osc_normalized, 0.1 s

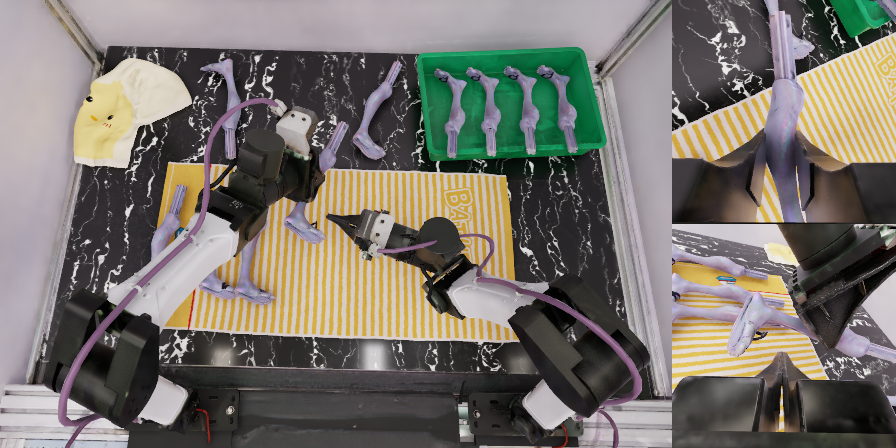R 323 42 135, 35 94 -2, 89 -32 33, 0. L 413 79 123, 66 -50 -56, -45 -86 24, 27. Camera 63 40 911, 31 0 -95, 1 -100 1

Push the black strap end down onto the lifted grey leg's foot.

[0.008, 0.044, 0.020, 0.004, -0.005, 0.002, 1.00, 0.000, 0.000, 0.000, 0.000, 0.000, 0.000, 1.00]
